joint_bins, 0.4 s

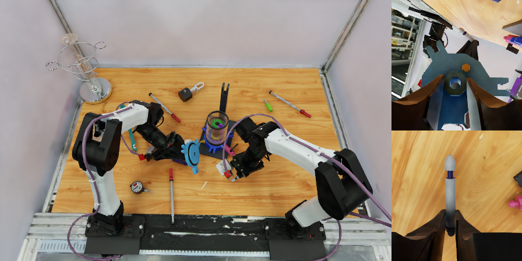R joints 33 86 53 -56 -18 -86, 192 -155 59, -17 27 -95, 87 49 -1, 11. L joints -18 110 69 -66 51 -93, 230 66 110, -42 -69 -59, 90 -26 -34, 26. Camera -163 7 962, 50 3 -86, 2 -100 -2

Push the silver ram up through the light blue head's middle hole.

195 102 125 154 223 174 0 128 128 128 128 128 128 0
